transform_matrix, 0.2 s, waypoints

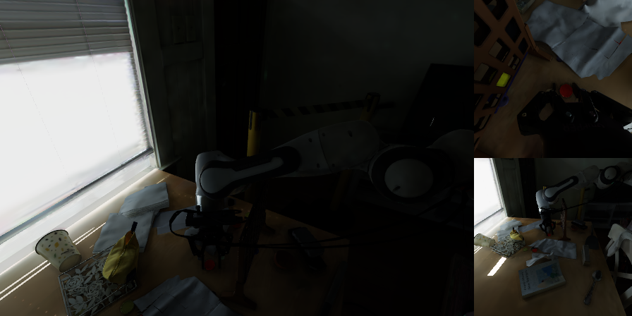R 630 332 14, -41 36 -84, 68 73 -2, 46. Camera 292 589 668, 58 -61 -54, -72 -70 2
matrix: -0.609 0.681 -0.408 0.630 0.578 0.732 0.360 0.332 0.543 -0.017 -0.839 0.014; gripper: 0.046

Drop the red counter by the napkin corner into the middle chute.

matrix: -0.621 0.680 -0.390 0.637 0.581 0.733 0.353 0.333 0.526 -0.008 -0.851 0.007; gripper: 0.041
